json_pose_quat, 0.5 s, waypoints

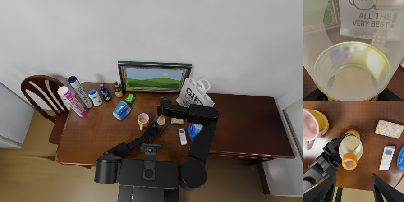R 433 -78 253, 0 0 -100, 17 -99 0, 54. L 436 -73 70, 75 -64 -18, -65 -76 -1, 52. Camera -87 -4 1350, 50 2 -87, 6 -100 1
{"right": {"position": [0.433, -0.078, 0.253], "rotation": [0.001, 0.996, 0.086, -0.003], "gripper": 0.054}, "left": {"position": [0.436, -0.073, 0.070], "rotation": [0.219, 0.719, -0.268, 0.603], "gripper": 0.052}}

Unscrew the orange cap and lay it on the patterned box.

{"right": {"position": [0.431, -0.071, 0.241], "rotation": [0.002, 0.996, 0.089, -0.002]}, "left": {"position": [0.436, -0.076, 0.070], "rotation": [0.220, 0.719, -0.267, 0.603], "gripper": 0.010}}
